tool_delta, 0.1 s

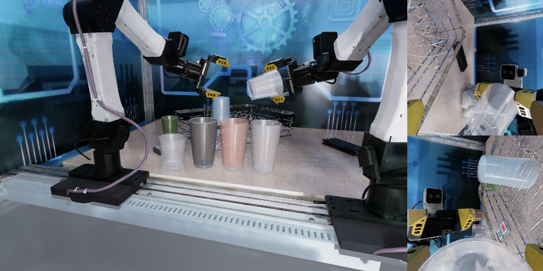R 214 59 840, -75 26 61, 32 95 -1, 78. L 64 50 898, 94 29 20, 31 -94 -10, 90. Camera 294, 0 27 96, 100 0 0

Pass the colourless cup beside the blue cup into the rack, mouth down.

R504478510516504510459 L500525498482502495501
